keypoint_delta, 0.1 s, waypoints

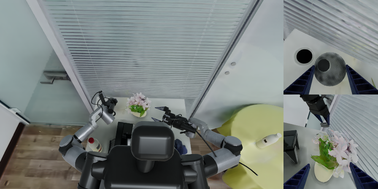R 104 1073 547, -87 18 45, 33 -45 83, 75. L -236 1127 680, -6 62 78, 89 -31 33, 61. Camera 1278, 1 83 55, 100 -1 0

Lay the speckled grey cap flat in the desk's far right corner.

R508485498485440496516527514 L525461465519461506564467540
